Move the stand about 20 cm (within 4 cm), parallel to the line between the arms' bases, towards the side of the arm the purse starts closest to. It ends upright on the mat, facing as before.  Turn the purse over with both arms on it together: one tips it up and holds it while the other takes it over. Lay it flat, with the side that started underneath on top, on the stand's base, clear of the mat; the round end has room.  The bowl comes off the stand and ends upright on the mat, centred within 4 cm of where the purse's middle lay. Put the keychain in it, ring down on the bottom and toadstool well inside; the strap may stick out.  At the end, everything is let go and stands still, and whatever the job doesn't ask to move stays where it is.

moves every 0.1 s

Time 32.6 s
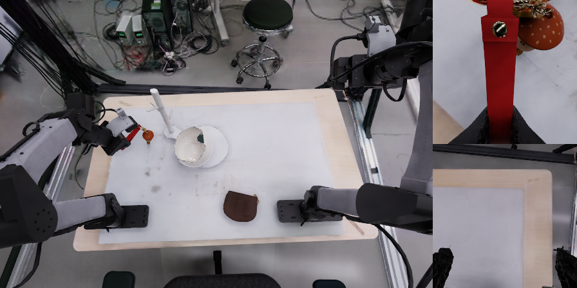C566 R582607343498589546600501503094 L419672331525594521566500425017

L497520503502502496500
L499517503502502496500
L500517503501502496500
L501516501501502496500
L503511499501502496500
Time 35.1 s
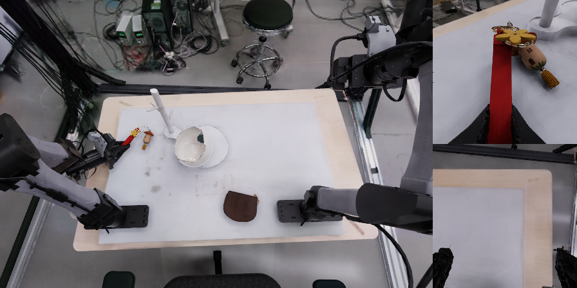C566 R582607343498589546600501503094 L415683336569541560566500425017

L511493495509502490500
L510493495504501494500
L511493495502501493500
L511493494501501493500
L511494494501501492500
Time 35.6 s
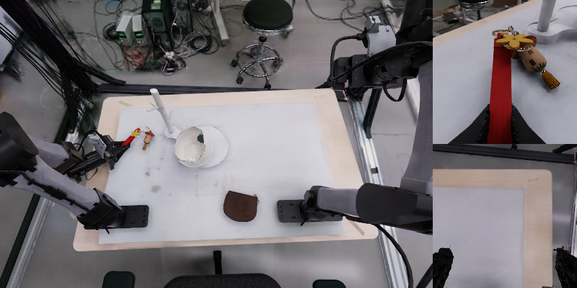C566 R582607343498589546600501503094 L415682336570534562565504424017

L509494494501501493500
L508495495500500494500
L506496497499500496500
L504498497498500497500
hold
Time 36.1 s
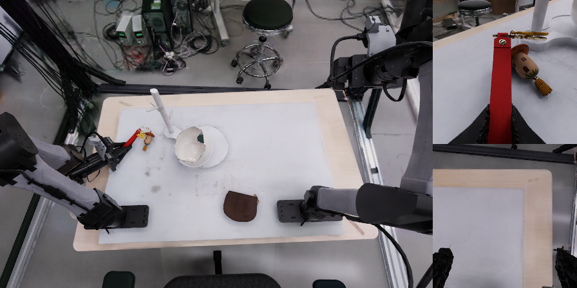C566 R582607343498589546600501503094 L418681335572530562565502424017

hold
hold
hold
L499499501
L498499502
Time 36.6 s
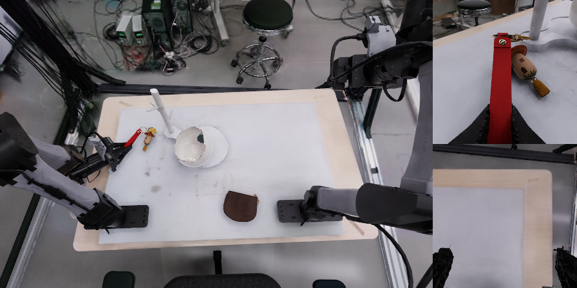C566 R582607343498589546600501503094 L418681334573530562565500424017

L498499502
L498499502
L498500502
L499500501
hold
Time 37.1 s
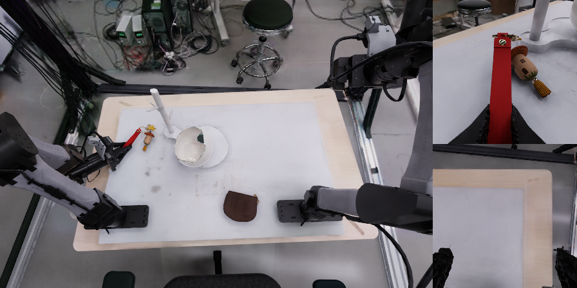C566 R582607343498589546600501503094 L418681335573530562565499424017

hold
hold
hold
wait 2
L498503502497500505500
L497506504493500510500
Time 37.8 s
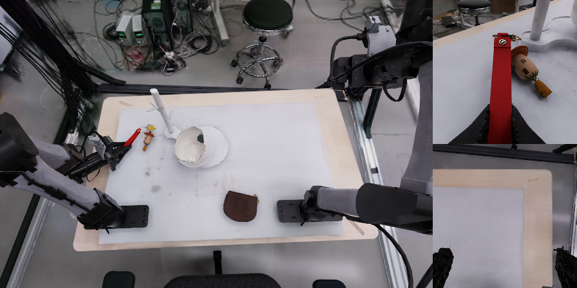C566 R582607343498589546600501503094 L418681335572532562565500424017

L496508506489500513500
L494511506487499515500
L494511506484499517500
L494510505483498519500
L495508504482498519500
